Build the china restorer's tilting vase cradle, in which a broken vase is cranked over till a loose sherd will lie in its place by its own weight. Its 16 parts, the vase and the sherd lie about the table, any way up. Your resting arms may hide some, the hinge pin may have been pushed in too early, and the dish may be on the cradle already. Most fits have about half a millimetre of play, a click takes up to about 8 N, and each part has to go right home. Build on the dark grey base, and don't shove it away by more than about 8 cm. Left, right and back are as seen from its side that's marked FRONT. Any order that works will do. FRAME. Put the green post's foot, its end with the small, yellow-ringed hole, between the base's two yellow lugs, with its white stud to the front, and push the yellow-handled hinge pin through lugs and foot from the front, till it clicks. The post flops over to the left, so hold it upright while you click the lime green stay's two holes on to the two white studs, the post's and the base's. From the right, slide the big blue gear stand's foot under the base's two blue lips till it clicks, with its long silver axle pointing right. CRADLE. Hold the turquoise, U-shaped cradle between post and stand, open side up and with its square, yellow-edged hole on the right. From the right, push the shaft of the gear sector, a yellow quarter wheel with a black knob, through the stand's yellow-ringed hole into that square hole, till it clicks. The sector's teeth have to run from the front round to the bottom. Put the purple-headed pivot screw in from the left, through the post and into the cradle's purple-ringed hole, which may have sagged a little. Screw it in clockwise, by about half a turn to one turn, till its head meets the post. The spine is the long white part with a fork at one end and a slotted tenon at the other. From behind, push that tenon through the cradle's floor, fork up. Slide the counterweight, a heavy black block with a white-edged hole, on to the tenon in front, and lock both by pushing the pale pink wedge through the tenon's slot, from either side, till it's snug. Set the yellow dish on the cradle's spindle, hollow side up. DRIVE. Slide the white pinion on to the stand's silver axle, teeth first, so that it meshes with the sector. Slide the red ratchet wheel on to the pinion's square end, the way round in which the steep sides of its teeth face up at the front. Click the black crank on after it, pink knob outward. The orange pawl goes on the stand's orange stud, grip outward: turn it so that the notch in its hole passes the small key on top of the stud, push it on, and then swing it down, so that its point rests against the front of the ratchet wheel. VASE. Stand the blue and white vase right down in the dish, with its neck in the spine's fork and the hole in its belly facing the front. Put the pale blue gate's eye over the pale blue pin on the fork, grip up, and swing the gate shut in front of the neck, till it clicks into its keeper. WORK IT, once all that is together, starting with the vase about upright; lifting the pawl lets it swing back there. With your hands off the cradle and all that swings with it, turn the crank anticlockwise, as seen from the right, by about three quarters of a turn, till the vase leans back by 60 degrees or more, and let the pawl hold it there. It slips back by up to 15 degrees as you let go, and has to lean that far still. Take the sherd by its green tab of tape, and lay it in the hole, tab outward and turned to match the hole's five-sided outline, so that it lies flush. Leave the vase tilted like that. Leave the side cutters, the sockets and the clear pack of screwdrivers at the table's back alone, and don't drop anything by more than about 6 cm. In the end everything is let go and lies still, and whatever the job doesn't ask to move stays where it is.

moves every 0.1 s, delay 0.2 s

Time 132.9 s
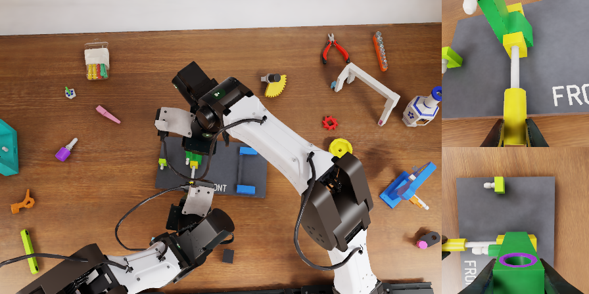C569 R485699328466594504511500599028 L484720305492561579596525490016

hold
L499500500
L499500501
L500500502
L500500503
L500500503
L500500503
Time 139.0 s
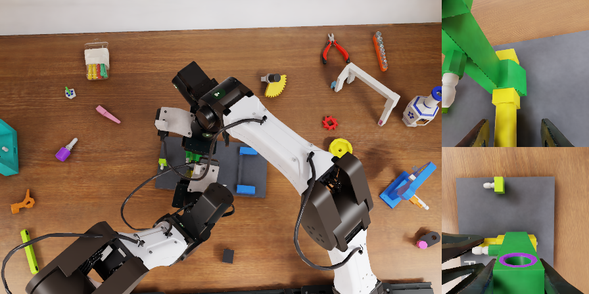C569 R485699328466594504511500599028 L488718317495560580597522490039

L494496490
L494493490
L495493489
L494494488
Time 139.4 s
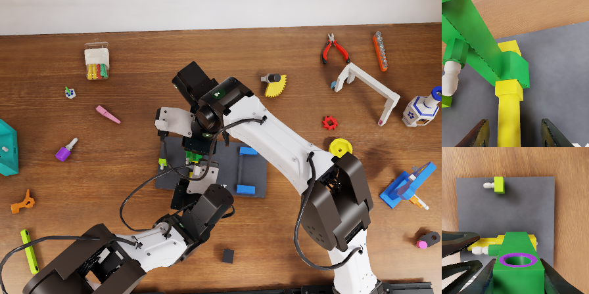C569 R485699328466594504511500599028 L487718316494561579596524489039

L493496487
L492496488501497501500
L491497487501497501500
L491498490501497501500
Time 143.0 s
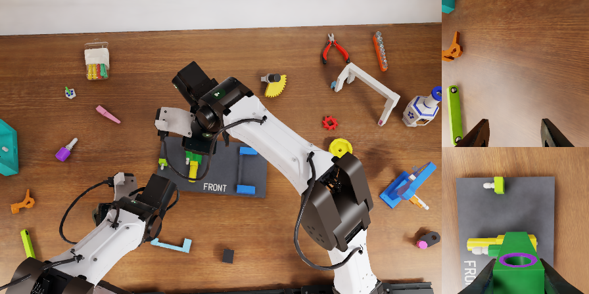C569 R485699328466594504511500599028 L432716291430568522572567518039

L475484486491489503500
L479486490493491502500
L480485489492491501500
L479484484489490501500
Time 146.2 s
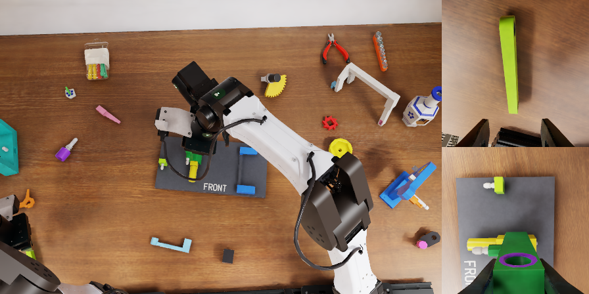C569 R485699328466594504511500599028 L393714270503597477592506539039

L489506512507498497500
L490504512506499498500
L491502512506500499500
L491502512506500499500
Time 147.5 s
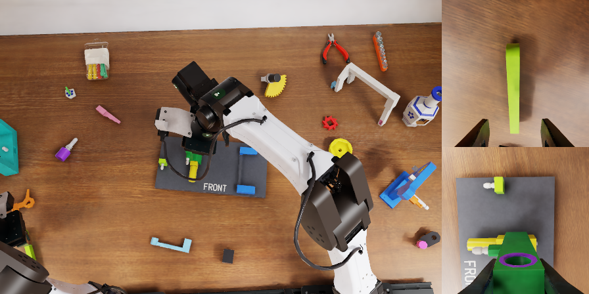C569 R485699328466594504511500599028 L390716273508598484591500542039

L499506498
L499512497
L502515495
L508517492498500498500
L512518490497500496500
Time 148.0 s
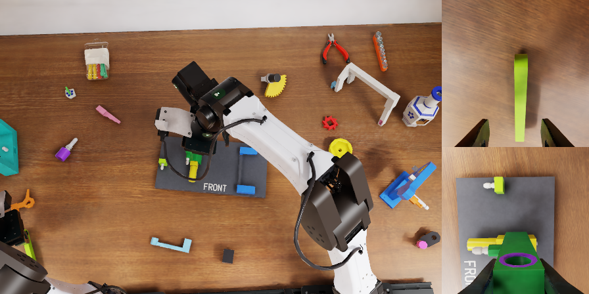C569 R485699328466594504511500599028 L388717274505599486591501542039

L513518489496500496500
L512517489497500496500
L512515489497500497500
L512514489497500497500
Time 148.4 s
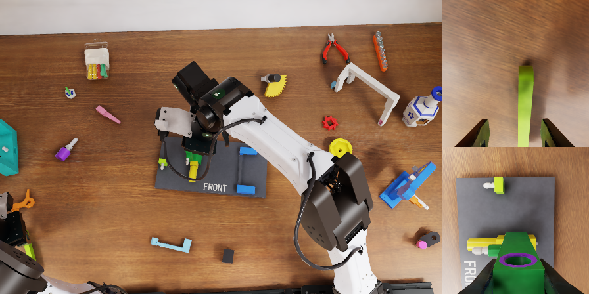C569 R485699328466594504511500599028 L387721274505599486591502542039

L512514490497500496500
L512513490496500496500
L513512490497500496500
L513510491497500497500
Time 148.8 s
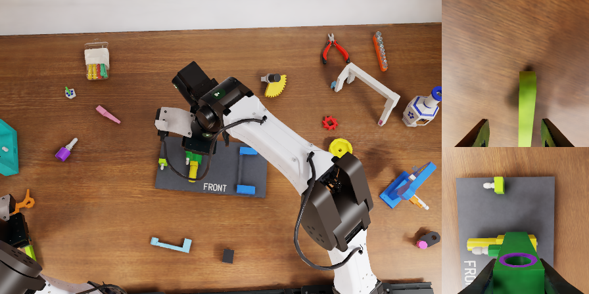C569 R485699328466594504511500599028 L387724274505599486591502542039

L512508491497500497500
L511507491497500497500
L511506492497500497500
L511506492497500497500
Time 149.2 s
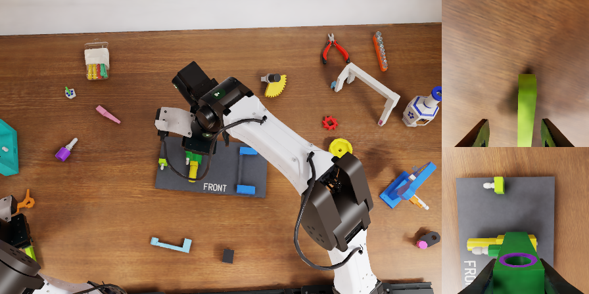C569 R485699328466594504511500599028 L388725274505599486591501542039

L511506492497500497500
L509505493497500498500
L505503495
L503501497
L501500499
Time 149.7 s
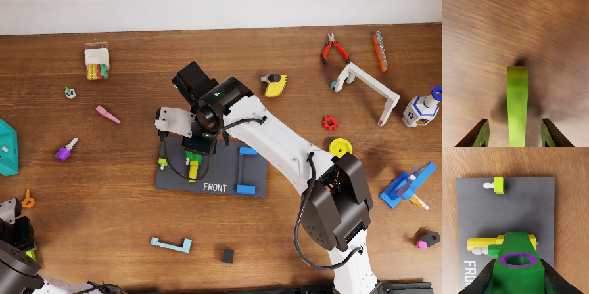C569 R485699328466594504511500599028 L390726272508598484591500542039

hold
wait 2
L500500499500500500461
L500500499500500500461
L500500499500500500486
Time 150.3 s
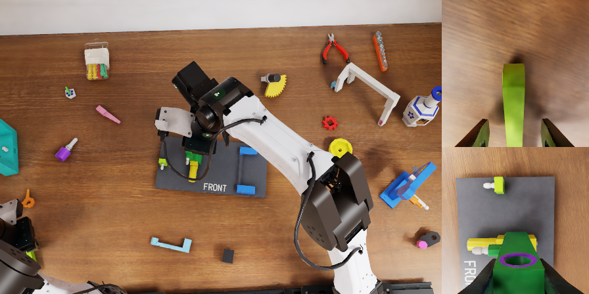C569 R485699328466594504511500599028 L391727272508598484591499542027

L500500500500500500491
L500500500500500500491
L500500500500500500491
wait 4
L500482495501499499491
L500464490502498499491
L498446493509493498491
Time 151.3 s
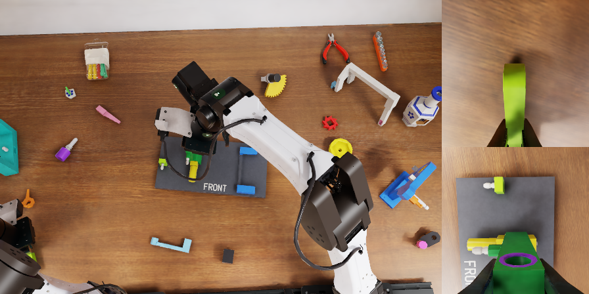C569 R485699328466594504511500599028 L391727271509598484591499543009

L489434503517488501491
L491433512521484500491
L498437517523483498491
L509450527519484496491
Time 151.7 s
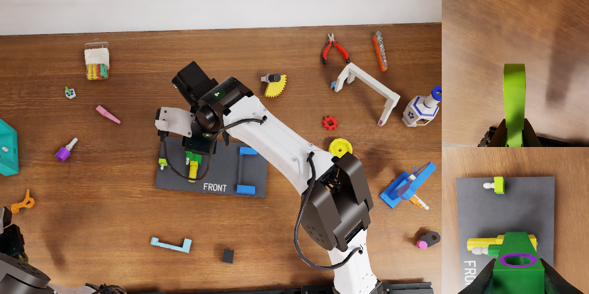C569 R485699328466594504511500599028 L394713265518598487586492551009

L516459535516484496491
L522465539512484495491
L515472532510488497491
L517477532507488498491
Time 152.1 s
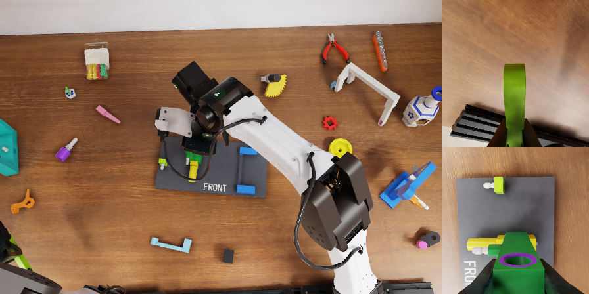C569 R485699328466594504511500599028 L398700269526597502576479562009

L522480532503488496491
L531481536501488494491
L522482529502488496491
L524484527500488497491
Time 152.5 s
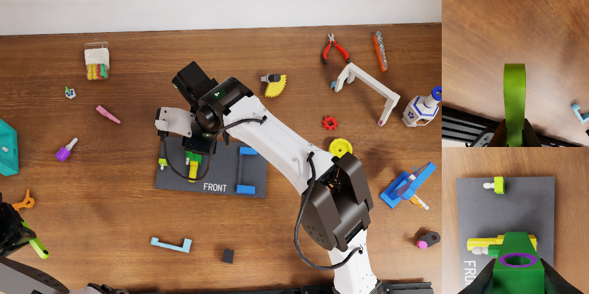C569 R485699328466594504511500599028 L406697277532595504569474567009

L529486526498488496491
L536487529496488495491
L528488522498489496491
L531491518496489496491
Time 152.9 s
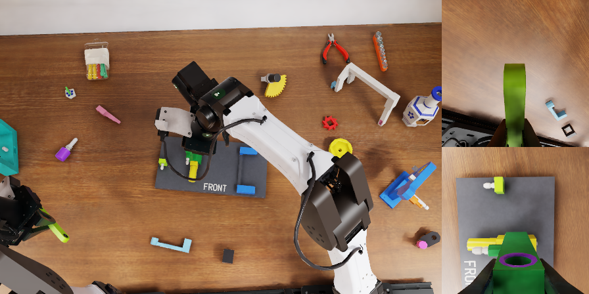C569 R485699328466594504511500599028 L416696284537593501563474573009

L536493516493489496491
L544495516490489495491
L535496511492489496491
L536499507490489496491
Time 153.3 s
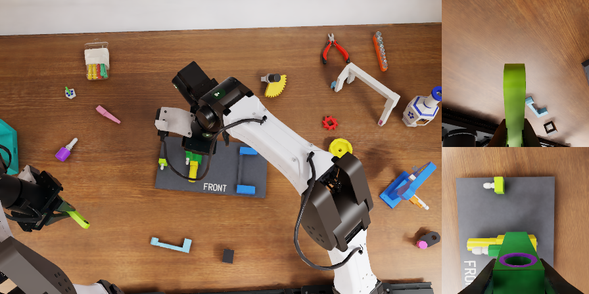C569 R485699328466594504511500599028 L426696290539592496558479578009

L540501505488489496491
L547502506487489496491
L536501505489489496491
L535504505489488496491
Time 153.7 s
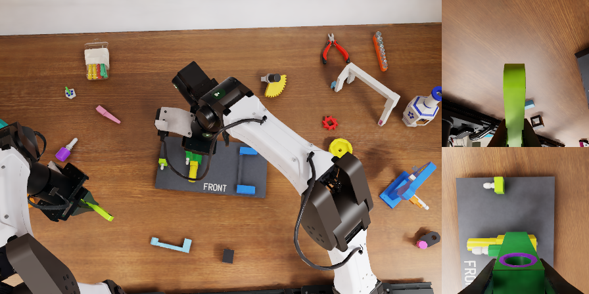C569 R485699328466594504511500599028 L437697292541591488554487583009

L538506504488487497491
L546507504486488497491
L537504504489488497491
L536507507489486496491
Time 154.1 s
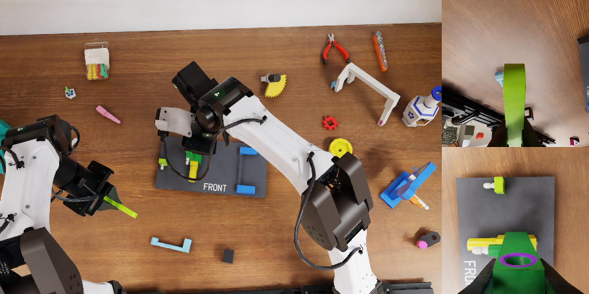C569 R485699328466594504511500599028 L449699292543588479549497587009

L538509509489485495491
L545512509487485494491
L536507506490487494491
L531508514493485490491
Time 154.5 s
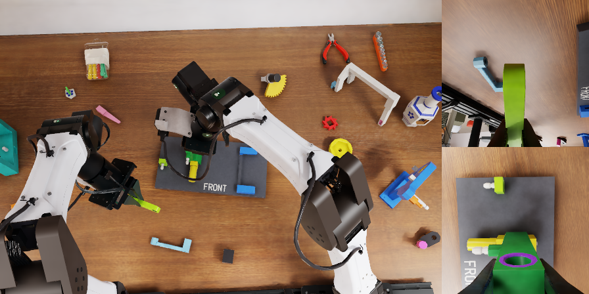C569 R485699328466594504511500599028 L460703295545585475541505591009

L528510524496484487491
L528512526496485486491
L525509524497486485491
L520504523499487485491
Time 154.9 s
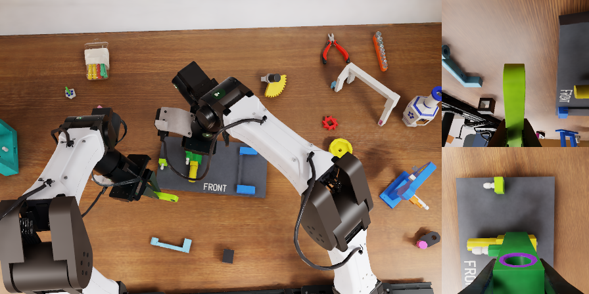C569 R485699328466594504511500599028 L468708301554581477530506595009

L516502521500489485491
L513501517499490486491
L510500514499492488491
L507499512499492489491
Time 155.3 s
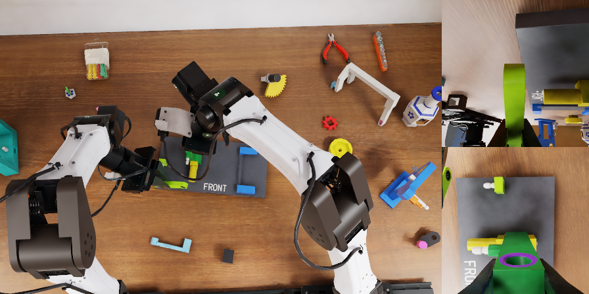C569 R485699328466594504511500599028 L473712308564575484521503598009

L506498511499493490491
L505498511499494491491
L505499511500494491491
L504498512501494491491
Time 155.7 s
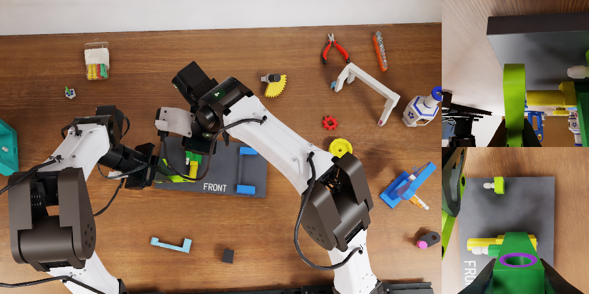C569 R485699328466594504511500599028 L474714311570570488516501599009

L504497511500494491491
L504497507499496492491
L504497505499497493491
L503495505500497495491
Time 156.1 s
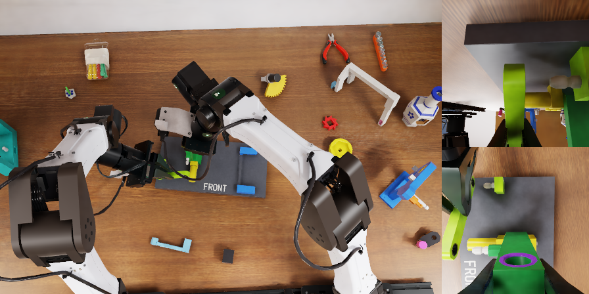C569 R485699328466594504511500599028 L474715314573567491513499599009

L503494505500497495491
L503494505500497496491
L503494504500498496491
L502495504500498496491
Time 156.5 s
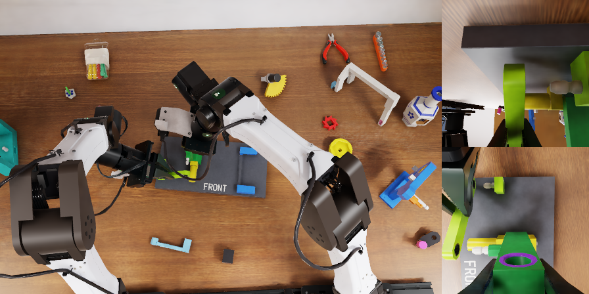C569 R485699328466594504511500599028 L474715314574566491512499599009

L501497503500499497491
L501498503
L500499502
L500499503
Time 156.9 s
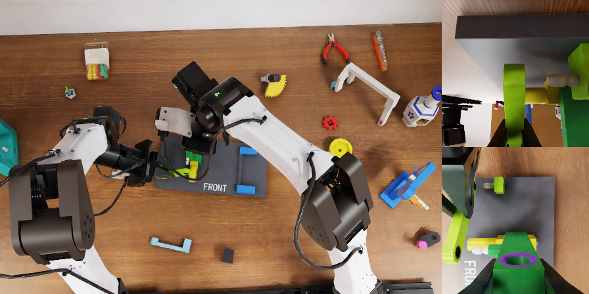C569 R485699328466594504511500599028 L475714315577564493510499599009

L500499503
L500499503
L500499503
L500499502
hold
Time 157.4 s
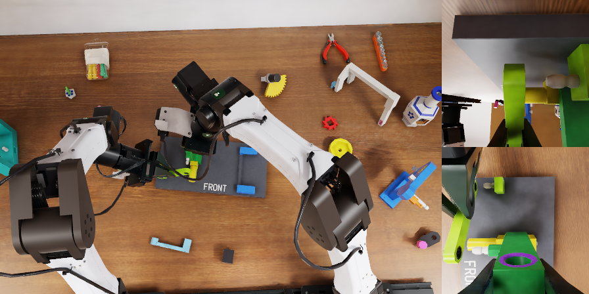C569 R485699328466594504511500599028 L475714315577563493510499600009

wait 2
L500501501
L500501502
L500501503
L499501504
L501501503
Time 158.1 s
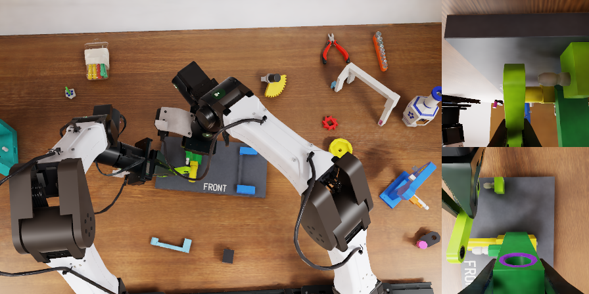C569 R485699328466594504511500599028 L475714316577563493510499600009

L502501502
L502500500
hold
hold
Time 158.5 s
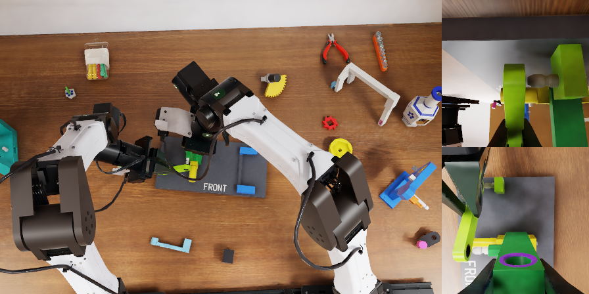C569 R485699328466594504511500599028 L475714317577563494510498600009

hold
L502501501
L503501503
L503501502
L502501501
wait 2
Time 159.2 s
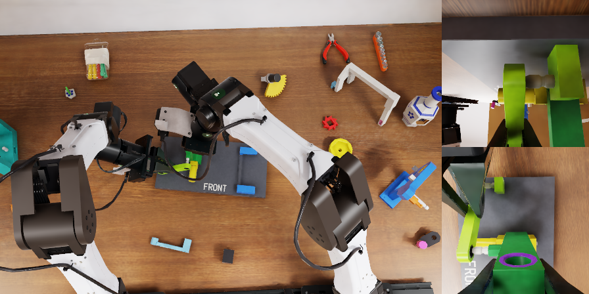C569 R485699328466594504511500599028 L475714318577563493509499600009

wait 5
L501500502
L501499504
L501499503
L501499502
L501499502
L501499502
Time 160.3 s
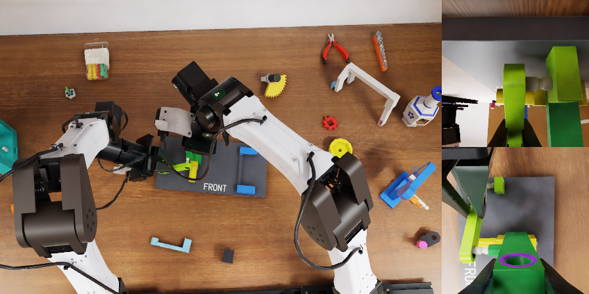C569 R485699328466594504511500599028 L475715318577563493509500600009

L501499502
L501499502
L501499502
L501499502
L501499502
L501499502
L501499502
L501499502
L501499502
L501499505
L501499509
L502497512
L502496515503499499491
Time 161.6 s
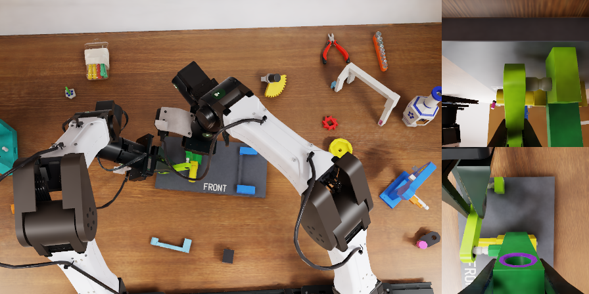C569 R485699328466594504511500599028 L475715318577564492510501600009

L501495518505498498491
L500495515505498497491
L498494510504498497491
L499493513506499497491
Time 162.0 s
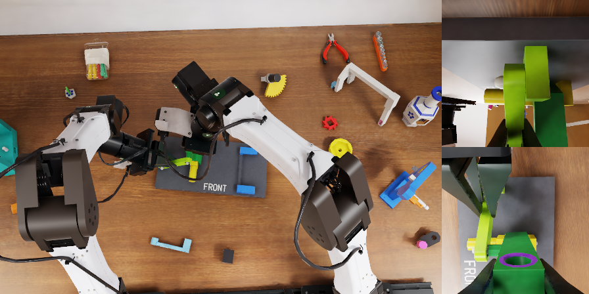C569 R485699328466594504510500599028 L475714321576564493509500600009

L499492515508499497491
L499491516508499496491
L499491516508499496491
L499491515508499496491
L499491516508499496491
L499491516508499496491
L499491516508499496491
L499491516508499496491
L499491516508499496491
L499491516508499496491
L499491516508499496491
L499491516508499496491
L499491516508499496491
L499491516508499496491
L499491516508499496491
L499491516508499496491
L499491516508499496491
L499494510505499498491
L500498504502500499491
L500497504502500499524
L500497505502500499524
L500498503502500499517
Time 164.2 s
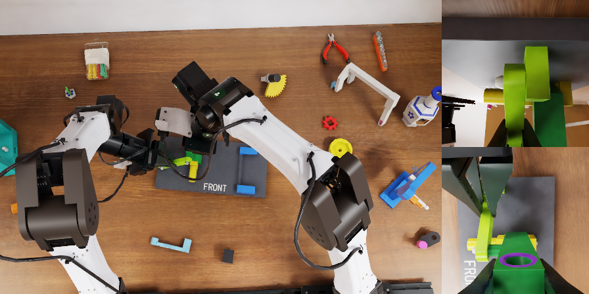C569 R485699328466594504511500599028 L475714322576564493509501600012

L499501497
L498503495
L498503495
L495501495
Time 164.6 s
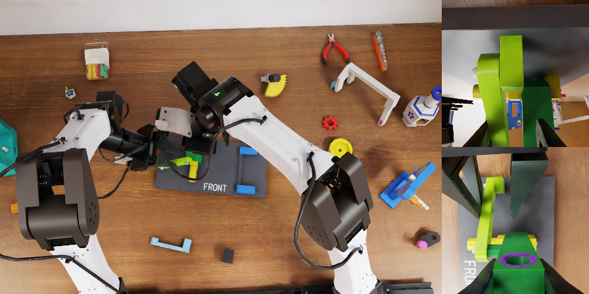C569 R485699328466594504511500599028 L476713324577564494509498600032

L493499494
L491497495
L489495495498500501500
L485492497
L482489500
L485492501
L489496501502501502500
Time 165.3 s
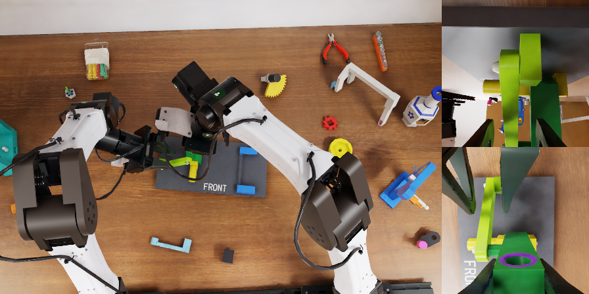C569 R485699328466594504511500599028 L474711322577563492509501600032

L494498500
L494498500
L494499499
L494500499
